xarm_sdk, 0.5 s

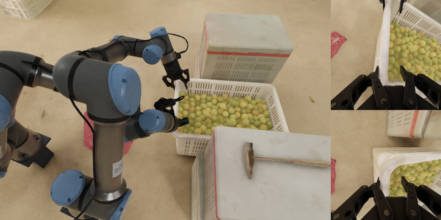R 662 -265 282, -3 -47 -88, 52 -76 39, 57. L 467 -372 287, 57 -3 -82, 51 -76 39, 57. Camera 42 -585 1073, 48 32 -82, 56 -83 0
right.set_servo_cartesian([662.1, -264.5, 281.5, 156.0, 15.6, 27.3])
right.set_gripper_position(551)
left.set_servo_cartesian([466.7, -371.7, 286.7, 154.5, -24.8, 45.2])
left.set_gripper_position(551)

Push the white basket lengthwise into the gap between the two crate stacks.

right.set_servo_cartesian([667.0, -272.9, 288.5, 155.3, 15.4, 27.0])
right.set_gripper_position(547)
left.set_servo_cartesian([468.6, -377.0, 293.6, 153.6, -24.8, 45.6])
left.set_gripper_position(545)
